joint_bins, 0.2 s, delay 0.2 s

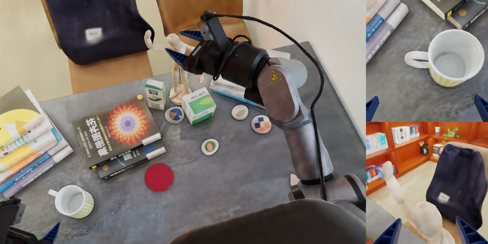R joints -34 -19 -4 -91 122 -52 51, 592 -92 306, 73 62 -28, 64 -77 0, 59. L joints 24 38 22 -121 -111 -65 -50, 289 351 135, 55 -31 -78, -51 -86 -2, 101. Camera 141 15 902, 37 -10 -92, -26 -97 0

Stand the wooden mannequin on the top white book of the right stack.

128 124 132 127 127 130 133 39 104 151 105 141 141 121 142 255
